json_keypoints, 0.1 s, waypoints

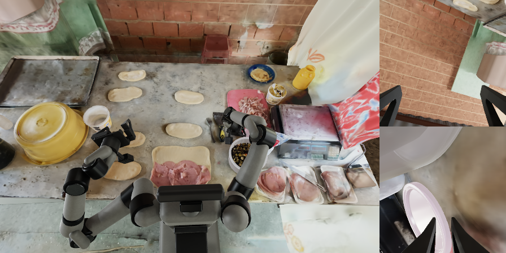R 440 -342 17, -23 -70 -67, 43 55 -72, 17. L 275 255 445, 94 -1 -34, -11 94 -33, 89. Camera -133 16 1102, 51 -3 -86, -5 -100 1
{"right": {"points": [467.5, -257.7, 97.6, 432.1, -352.2, 30.1, 447.9, -332.2, 3.8]}, "left": {"points": [162.3, 256.0, 485.6, 269.1, 305.8, 426.8, 281.0, 203.8, 462.3]}}

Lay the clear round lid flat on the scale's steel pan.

{"right": {"points": [467.7, -256.6, 95.7, 433.9, -350.3, 27.2, 446.4, -334.7, 5.9]}}
